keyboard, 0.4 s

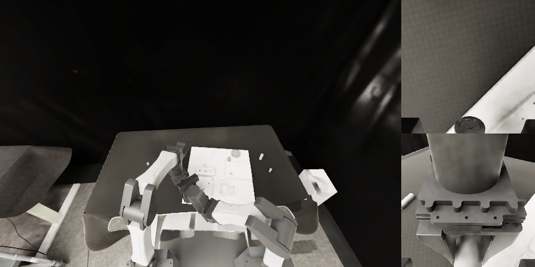R -93 795 368, -54 38 75, 81 0 58, 30. L -110 791 392, -6 100 7, 82 0 58, 30. Camera 865, -1 72 70, 100 2 0

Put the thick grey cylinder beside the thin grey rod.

R> r2 z23 L> d1 l1 x30
